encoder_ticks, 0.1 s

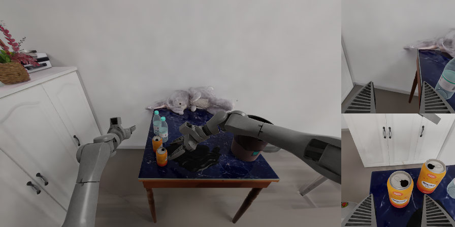R joints 3 -47 -70 -93 35 -27 46, 538 27 126, 9 71 -70, 99 -12 0, 92. L joints 49 4 -8 -116 -13 54 7, 685 314 172, 88 9 -46, 14 -99 9, 92. Base. Camera 48 28 696, 84 0 -54, 0 -100 0
2087,1518,1252,994,2444,1741,2569,92,2607,2089,1957,730,1900,2667,2127,92,0,0,2048

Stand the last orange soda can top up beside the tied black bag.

2095,1490,1260,970,2452,1733,2579,93,2607,2089,1957,730,1900,2667,2127,93,0,0,2048
